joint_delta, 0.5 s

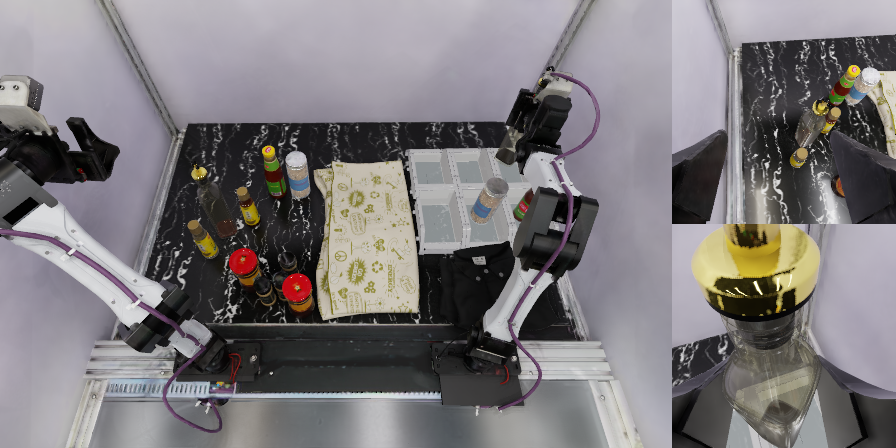R joints -17 113 87 15 0 0, 576 -483 244, 94 -29 -17, -29 -96 -1, 62. L joints 55 82 127 -78 57 28, 249 439 475, 95 -9 -30, -9 -100 1, 86. Camera -189 13 951, 51 1 -86, 0 -100 -1

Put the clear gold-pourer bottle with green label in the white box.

R484521539523503497459
